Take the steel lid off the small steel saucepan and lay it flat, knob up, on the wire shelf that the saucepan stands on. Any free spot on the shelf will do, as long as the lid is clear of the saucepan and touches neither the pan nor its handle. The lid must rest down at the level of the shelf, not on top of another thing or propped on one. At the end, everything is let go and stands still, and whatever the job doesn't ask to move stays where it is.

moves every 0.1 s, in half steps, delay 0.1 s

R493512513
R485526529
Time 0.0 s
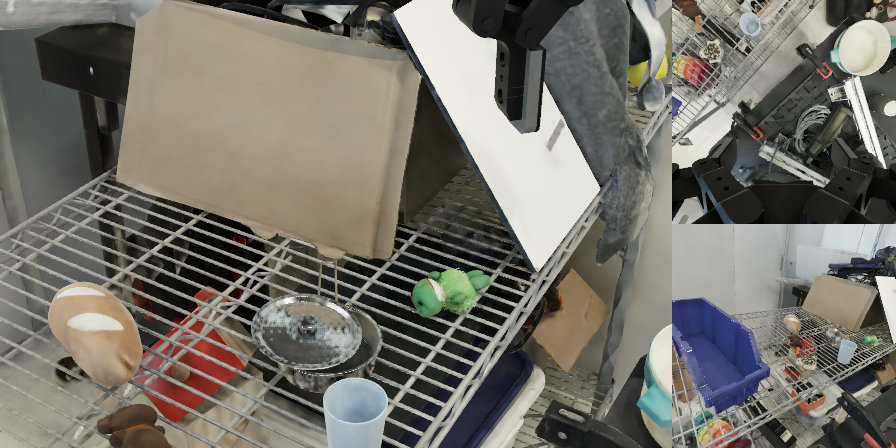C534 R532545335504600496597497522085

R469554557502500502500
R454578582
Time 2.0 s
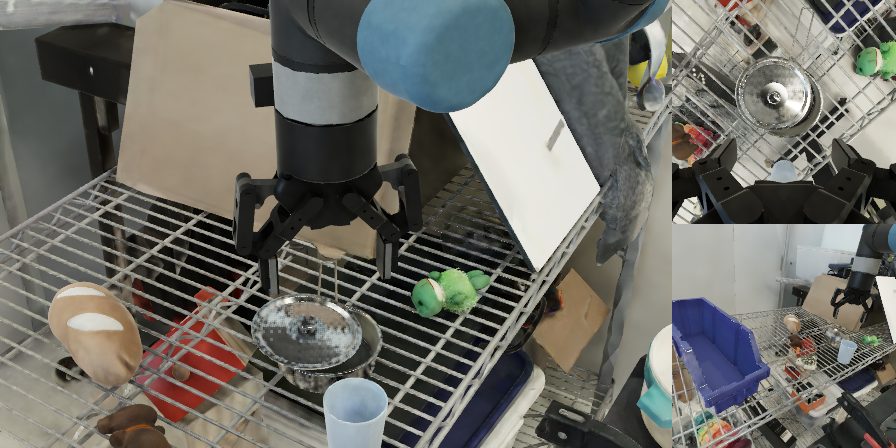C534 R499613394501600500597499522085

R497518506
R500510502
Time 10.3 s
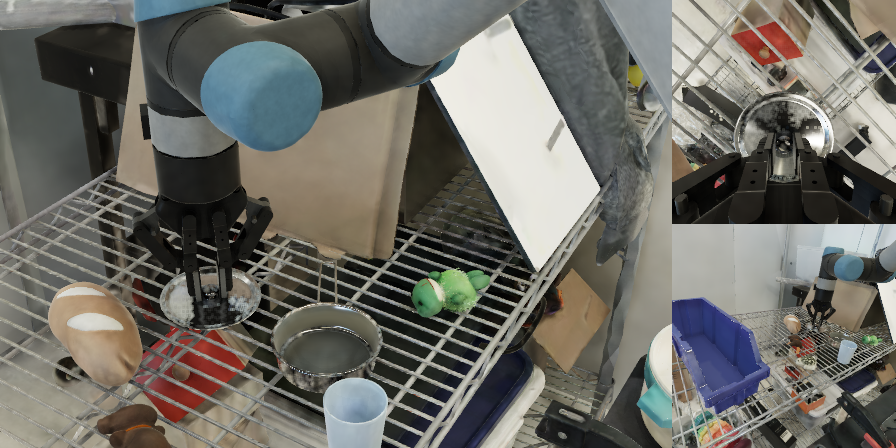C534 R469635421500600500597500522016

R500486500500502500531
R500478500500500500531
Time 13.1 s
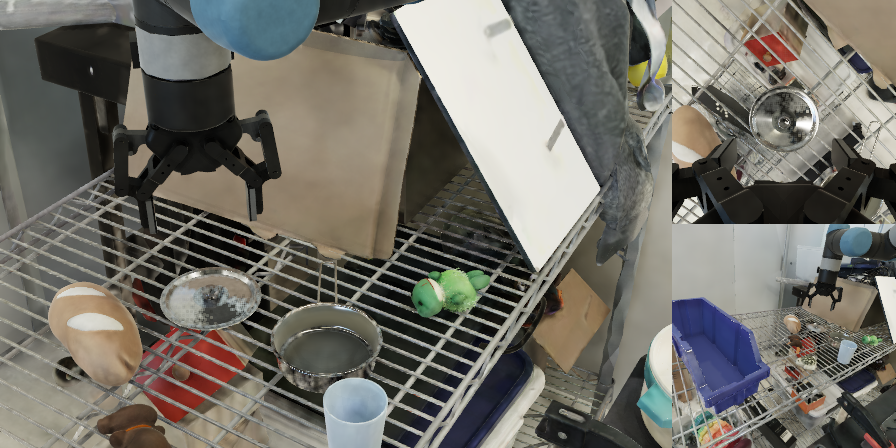C534 R469617422501600501598499522085

hold
hold
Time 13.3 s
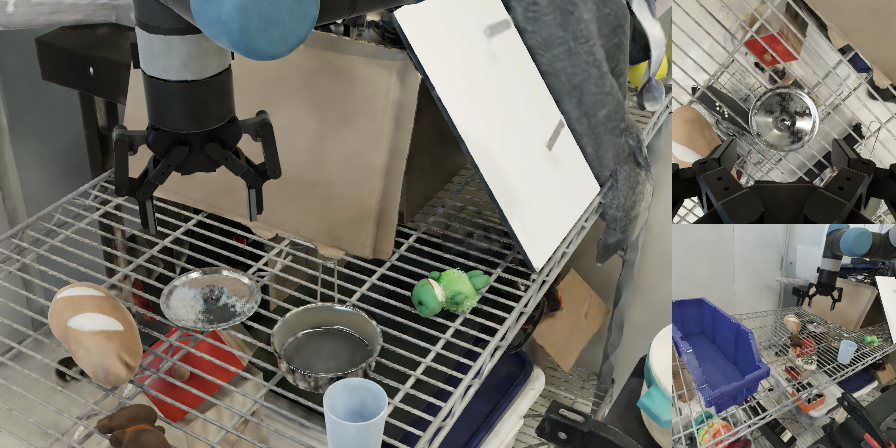C534 R469617422501600501598499522085

hold
hold
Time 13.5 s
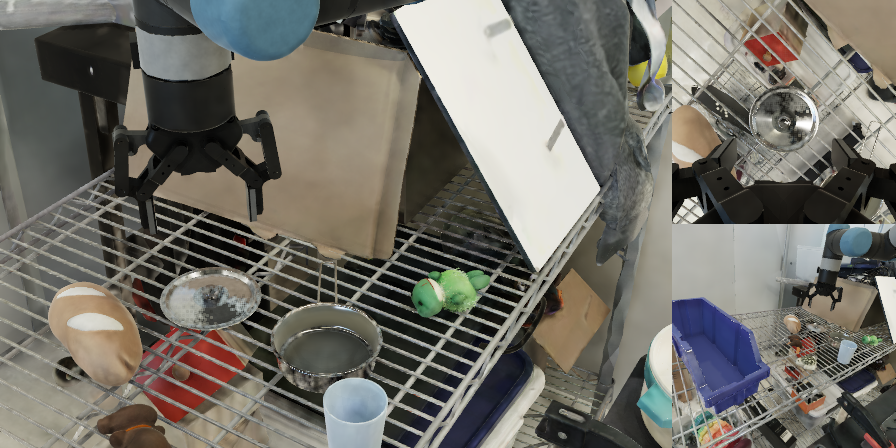C534 R469617422501600501598499522085

done
